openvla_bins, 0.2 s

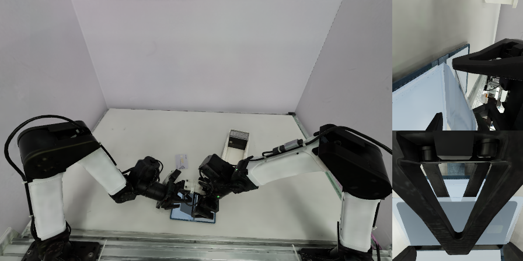R 0 259 680, -57 59 57, 10 -64 76, 84. L -36 251 678, 88 41 24, 47 -64 -60, 30. Camera 664, 2 -76 -65

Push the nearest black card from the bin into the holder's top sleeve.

126 128 128 128 127 130 210 128 128 128 128 128 128 82
